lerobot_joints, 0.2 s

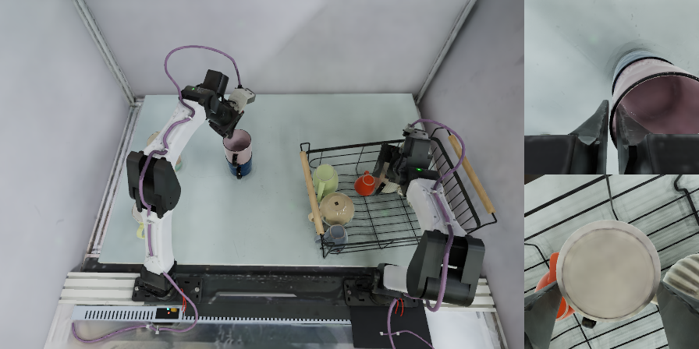R joints -9 75 48 -20 4 6, 334 -370 114, 67 -19 -72, -28 -96 -2, 85. L joints -18 121 116 -59 11 25, 456 138 153, 37 -33 -87, -70 -71 -3, 5. Camera -174 -3 966, 51 4 -86, 2 -100 -3
{"right_j1.pos": -9.3, "right_j2.pos": 75.3, "right_j3.pos": 48.3, "right_j4.pos": -19.7, "right_j5.pos": 4.2, "right_j6.pos": 5.6, "right_grip.pos": 100, "left_j1.pos": -18.2, "left_j2.pos": 121.1, "left_j3.pos": 116.0, "left_j4.pos": -58.6, "left_j5.pos": 11.1, "left_j6.pos": 24.8, "left_grip.pos": 6}

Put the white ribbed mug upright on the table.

{"right_j1.pos": -9.3, "right_j2.pos": 76.0, "right_j3.pos": 48.4, "right_j4.pos": -18.6, "right_j5.pos": 4.0, "right_j6.pos": 5.7, "right_grip.pos": 100, "left_j1.pos": -18.0, "left_j2.pos": 121.5, "left_j3.pos": 115.6, "left_j4.pos": -58.0, "left_j5.pos": 10.6, "left_j6.pos": 24.9, "left_grip.pos": 0}
